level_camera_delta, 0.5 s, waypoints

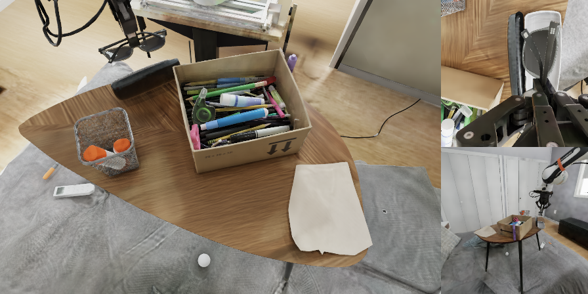R -177 414 445, 8 99 -14, -44 16 88, 6. Camera 552, 0 90 44, 100 0 0

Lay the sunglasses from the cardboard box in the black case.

R485515504498499501494
